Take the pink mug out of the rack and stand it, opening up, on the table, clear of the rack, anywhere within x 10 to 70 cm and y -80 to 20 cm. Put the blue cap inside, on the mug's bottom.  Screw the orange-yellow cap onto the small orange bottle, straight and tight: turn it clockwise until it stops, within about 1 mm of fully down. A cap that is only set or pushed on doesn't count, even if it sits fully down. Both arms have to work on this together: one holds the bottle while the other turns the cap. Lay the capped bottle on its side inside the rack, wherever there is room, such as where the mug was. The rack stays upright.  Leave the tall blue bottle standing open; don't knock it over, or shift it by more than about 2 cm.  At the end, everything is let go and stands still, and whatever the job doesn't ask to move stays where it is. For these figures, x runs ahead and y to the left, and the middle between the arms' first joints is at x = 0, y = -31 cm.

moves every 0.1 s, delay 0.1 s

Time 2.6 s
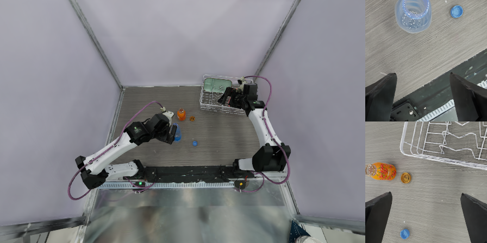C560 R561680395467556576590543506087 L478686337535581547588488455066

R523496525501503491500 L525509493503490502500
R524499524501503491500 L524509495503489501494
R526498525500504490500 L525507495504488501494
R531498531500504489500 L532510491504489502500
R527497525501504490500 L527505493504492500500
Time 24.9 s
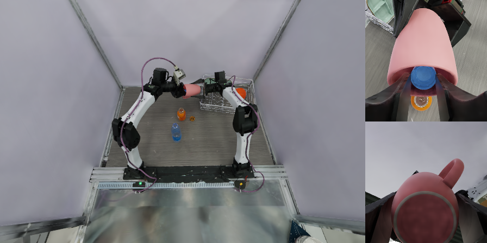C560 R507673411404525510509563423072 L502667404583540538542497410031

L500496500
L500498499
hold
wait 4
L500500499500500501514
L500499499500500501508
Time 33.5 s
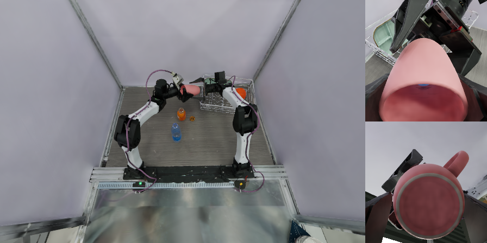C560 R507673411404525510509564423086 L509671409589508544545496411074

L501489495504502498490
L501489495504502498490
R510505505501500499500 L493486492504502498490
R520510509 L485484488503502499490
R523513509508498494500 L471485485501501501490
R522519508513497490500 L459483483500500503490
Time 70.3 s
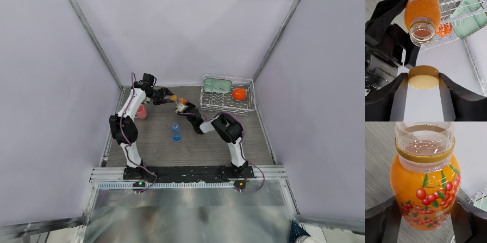C560 R495710413450504587567439542056 L479685402560575527497469595039

R499470501505503497490 L496499503494492497490
R499472501505502498490 L496499502495493498490
R501475501504501498490 L496499502496494498490
R501477501504501499490 L496499501497495499490
R502478501503501500490 L496499501498496499490
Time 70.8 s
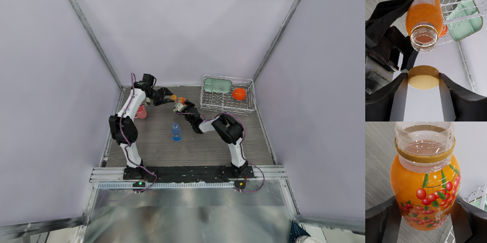C560 R494707413452504588566435539056 L479685402560575527491473596039

R501478501503501500490 L497499502498497500490
R501478501503500501490 L497500502498497500490
R500477501504500501490 L497500502498497500490
R500478500504500501490 L497500501
R500485501 L498500501
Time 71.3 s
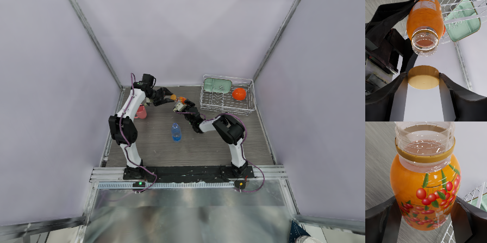C560 R495704413452503588566435538056 L479684402560575527488474596039

R500495500
R500504500
R500507500
R500506500
R500506500
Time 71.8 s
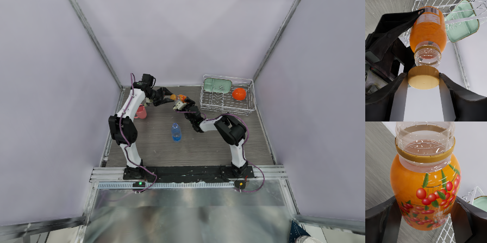C560 R494700413452500588566434536056 L479684402560575527487475596039

R500506500
R500506500
R500505500
R500505500
R500505499
R500505500 L502501505
R500505500 L504504509500501499490
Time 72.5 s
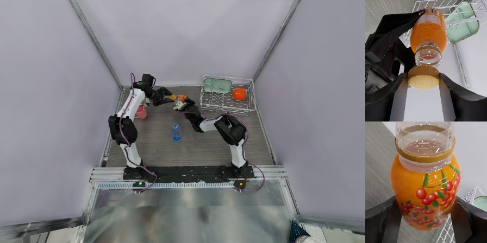C560 R494700413452500588566434536056 L478684402560575527487475596039

R500505500 L507508510
R500505500 L509515509
R500505500 L510521507497501499490
R500504499 L510522508497500499490
R500502499 L511521507
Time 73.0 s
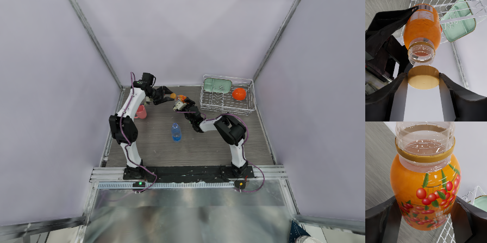C560 R494701413452501588566434536056 L479683404560575529487473595039

L512523506497501499490
L511523505497501500490
L510525504497501500490
L510526504497501500490
L510526503496501500490
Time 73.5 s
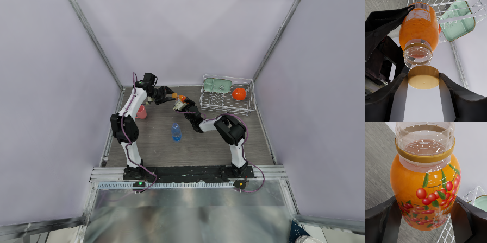C560 R494701413452501588566434536056 L481684406561574530487472595039

L508526502496500500490
L506525502495500501490
L505524501495500501490
L505522501496501501490
L505521500496501500490
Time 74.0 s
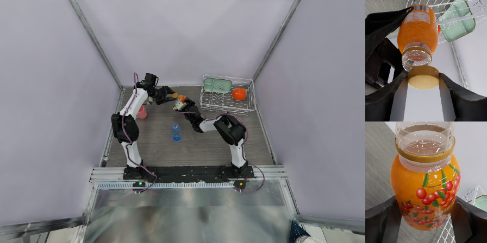C560 R494701413452501588566434536056 L482686407561574530486473595039

L504519500496501500490
L503514499
R498498500 L502507500
R497495500 L502504500
R497494500501498502490 L501502500
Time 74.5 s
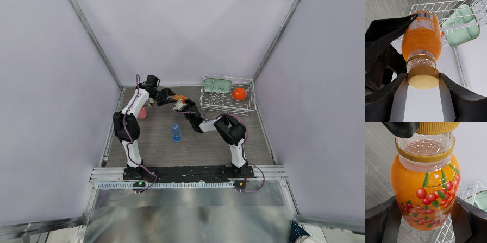C560 R496703413454503589566434536056 L483690406561575527487476596039

R497494500501498502490
R497494500 L499501502
R497494500 L499499502
R498495500 L498497502
R498495500 L498498502
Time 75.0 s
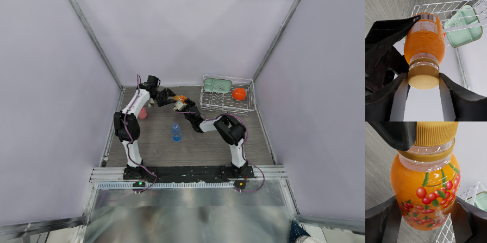C560 R496703413454503589566434536056 L484691406561575526488477597039

R498495500 L498498502
R498495500 L499498502
R498495500 L499498501
R498495500 L499498501
R498495500 L499498501
R498495500
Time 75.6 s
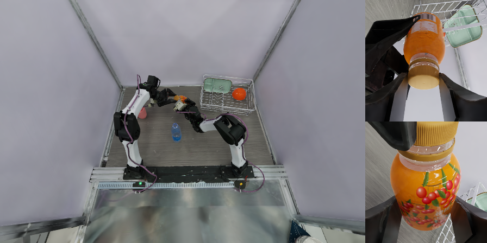C560 R495703413453503588566434537056 L484691406561575526488477596039

R498495500
R498495500
R499495500
R499496500
R499496500
R499496500
R499496500 L500498501506506503490
R499496500 L500498502511512505490
R499496500 L500497503515518507490
R499497500 L500498504518522508490
R499498500 L500499503519524509490
R498499499 L500499503520525509490
R498499499 L500499502520525509490
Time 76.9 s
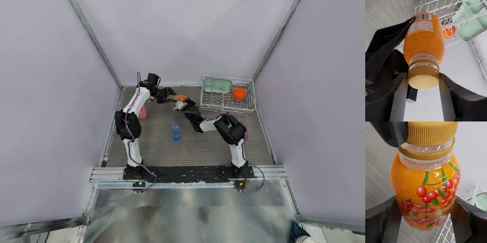C560 R495702414453502588566435536056 L484690408561575526508462592039

L500499502520525510490
L501499502520526509490
L501499502520526510490
L501500501515520507490
R499501498 L500501500510513505490
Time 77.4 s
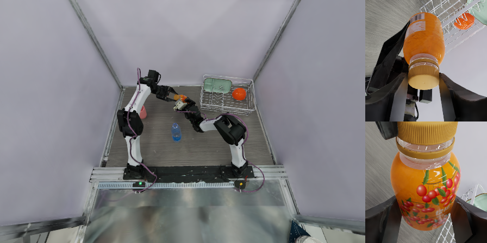C560 R495702414453501588567435536056 L484689409560576525536446576039

R500501498 L500502500506507503490
L500502500504505502490
L500501500503504501490
L500501500503503501490
L500501500502502501490
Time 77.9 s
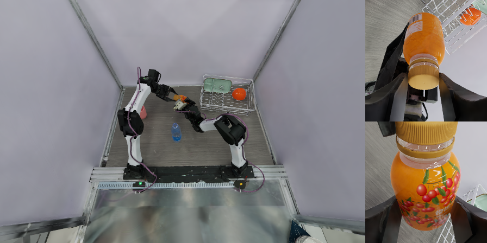C560 R495702413453502588566435537056 L484689409560576525542443570039

hold
hold
hold
L501500502505507502490
L502499502510513505490
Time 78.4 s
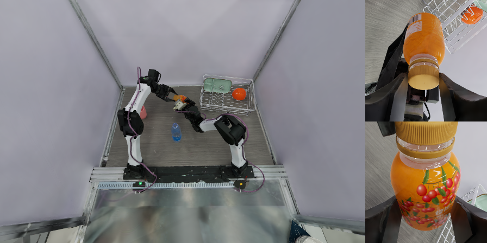C560 R495702413453502588566434537056 L483689409560576525544442569039

L502499502514518507490
L503499502517520508490
L503499502518522508490
L504499502518522508490
R501502500 L504499501518523509490
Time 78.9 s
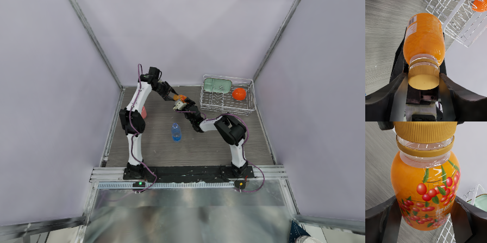C560 R495701413453502588566435537056 L484688410560576525561436547039

R501502500 L504499501518523509490
R501502500 L504499500519523509490
R501502500 L503498500518523509490
R500503500 L502498499513516506490
R500503501 L501498499508510504490
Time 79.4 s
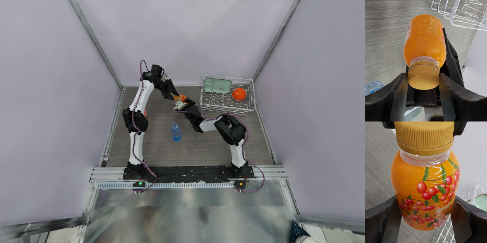C560 R495701413453501588567435536056 L485688410559577525576437514039

R500504500 L500500498504505502490
R500503501 L500499499502502501490
R501503501
R501503501
R501502501
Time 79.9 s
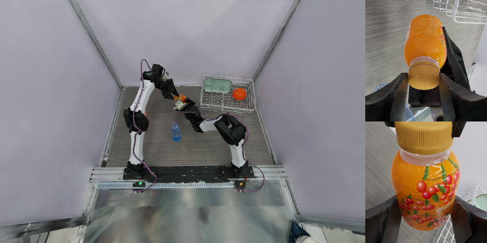C560 R495701413453501588566435536056 L485688410559577524578438507039

R501502501 L501499499
R501502501 L501499499
R501502501 L501499499
R501502501 L501498499
R501502501 L501498499
R501502501 L501499499
R501502501 L501499499
R501502501 L501499499
L501497498505507502490
L501496498510513504490
L501494498515519507490
L501493498517522508490
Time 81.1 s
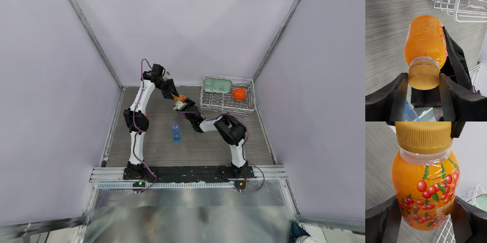C560 R495701413453501588566435536056 L485688411558577525580440499039

R501503501 L500496498512517506514
R501506500 L499500498506511503514
R501508500498500498490 L499502498502506501512
R501507501498501498490 L498502498500504500500
R502506501 L499502498
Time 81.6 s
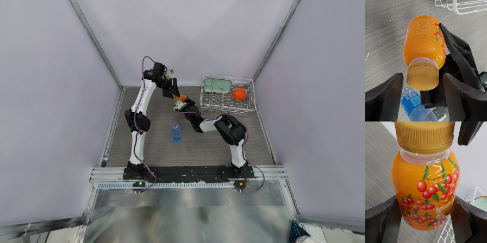C560 R494700413452499588567435536056 L486686410557577527582446479052

R502506501 L499502498
R501504501 L499501498
R501502501 L498502497493494497500
L498502495487488494500
L499502494483482492500
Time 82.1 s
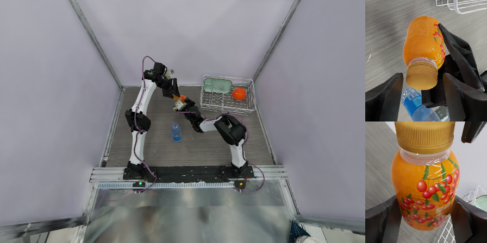C560 R494701413452501588566435537056 L486687411557578526582447478052

L498500494481477490500
L497495495481475489500
L497486496483473488500
R501498501 L496480498485473488500
R501497501 L496480499485472488500
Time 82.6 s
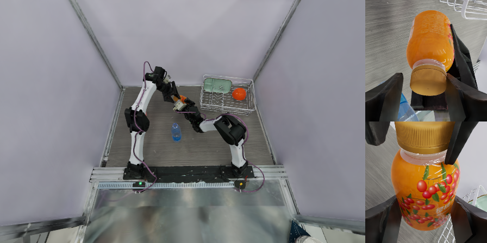C560 R494702413452502588565434537056 L486693408558579520579440511052

R501497501 L497481500485472489500
R501497501 L498483500484472489500
R501498501 L498483500489479491500
R501498501 L498484499494486493500
R500498501 L497483499498491495500
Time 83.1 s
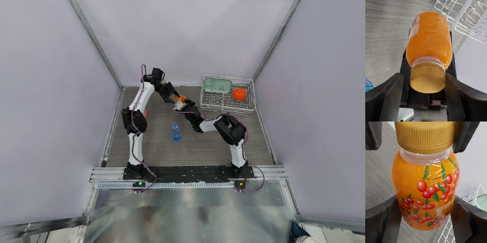C560 R494702413452502588565434537056 L486692408558578521567439542052

R500498501 L497484498500494496500
L497484498500495496500
L497485497500496497500
L497485498501497497500
L498490499
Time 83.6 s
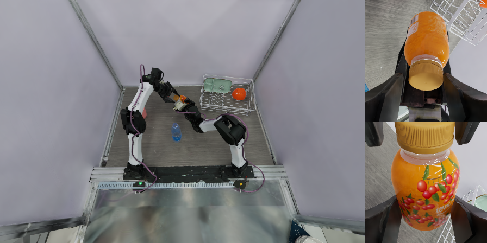C560 R495702413452501588566434537056 L485690408559577524563438546052

L500497499
L501503500
L501506500
L501505500
L500504500
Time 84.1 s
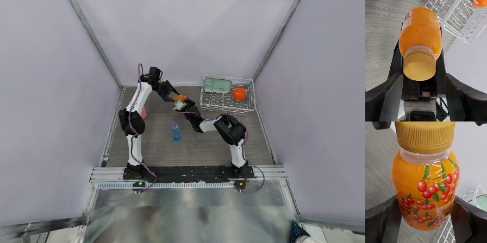C560 R494702413452501588566434537056 L485687408560576525561436546052

L500504500
L500503501
L500503500
L501503501
L501503501
R500497499502497501490 L500503501
R500495498505495503490 L500503501
R500495498505495503490 L500502500
R500499497503495502490 L500503500
R502505496501497499490 L500502500
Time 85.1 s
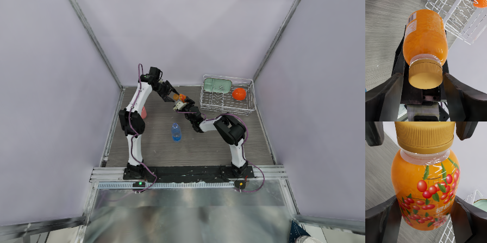C560 R494698413451495587568435535056 L485687408560576525561436547052

R502509496499497498490 L501502500
R502510495499498498490 L500502500
R502511495498498498490 L500502500
R502509496499498498490 L500502500
R502506498
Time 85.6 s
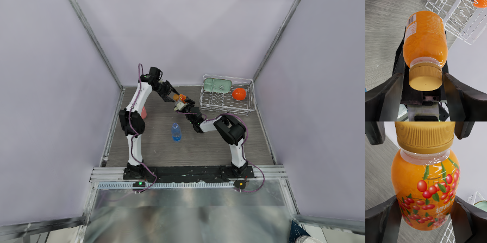C560 R494699412449495586567435536056 L485687408560576525561436547052

R501502500
hold
hold
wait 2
L500500500500500501492
L500500500500500501492
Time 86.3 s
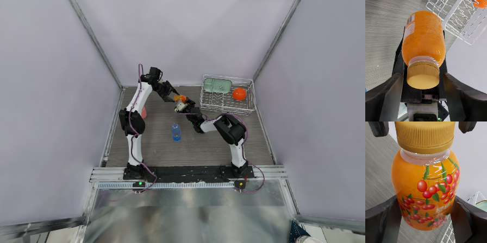C560 R494700412448496585566435537056 L485688408560576525561436547051

L500500500500500500484
L499499500500500500484
L499498500500500500484
L500498500500500500484
L500498500500500500492
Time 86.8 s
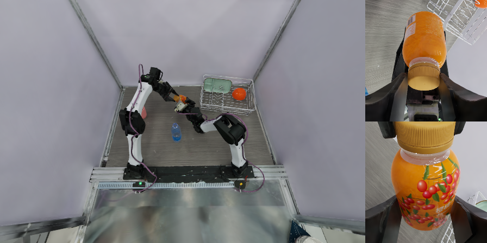C560 R494700412448496585566435537056 L485688408560576524561436547039

L500498500500500500492
L500498500501500500492
L500498500
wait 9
L500498501505506503490
L501498501510512505490
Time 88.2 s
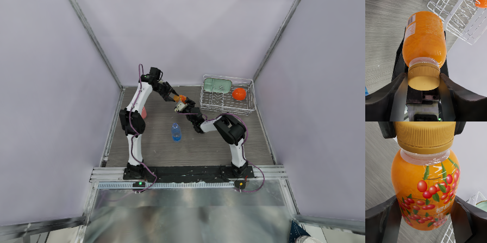C560 R494700412448496585566435537056 L485688408560576524562437547039

L501497501515518507490
L501499502517521508490
R500503500 L500501502518523509490
R501504500 L500502502518523510490
R501504500 L500502501518523510490
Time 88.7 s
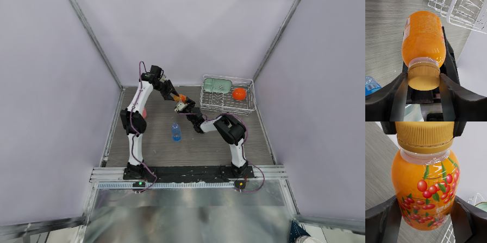C560 R494699412448494585567435537056 L485687408560576525573435521039

R501504500 L500501501518523510490
R500504500 L500501501518523510490
R500504500 L500501500517524510490
R501503500 L500501500518524510490
R501503500 L500501500518524510490
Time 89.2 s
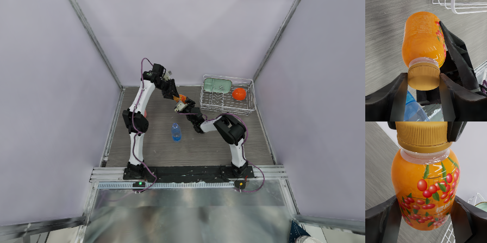C560 R494699412448494585567435537056 L486686408559577525581443486039

R500502500 L500500499518524509490
L500499499518524509490
L500499499518524509490
L501499499519524509490
L501498499519525509490
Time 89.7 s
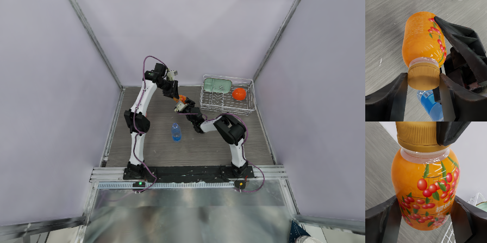C560 R494700412447496585566435538056 L486687408558578525578458453039

R501498501 L501497498519525509490
R501497501 L501496498520525509490
R500496500 L500495497521525510490
R498496499 L499495496523529512490
R497496499 L497495496525530513490
